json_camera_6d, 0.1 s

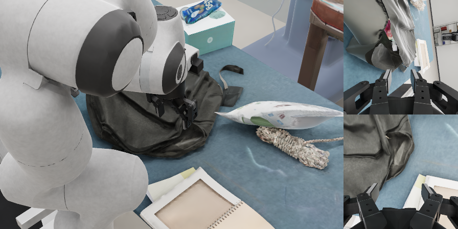R 4 9 1223, 8 65 76, 82 39 -42, 68. L -280 -75 1392, 74 67 -7, 22 -34 -91, 32. Camera 999, 0 -74 -68
{"right": {"position": [0.004, 0.009, 1.223], "rotation": [0.568, -0.653, 0.501, 0.820, 0.391, -0.419], "gripper": 0.068}, "left": {"position": [-0.280, -0.075, 1.392], "rotation": [0.640, -0.655, 0.401, 0.221, -0.343, -0.913], "gripper": 0.032}}

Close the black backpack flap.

{"done": true}
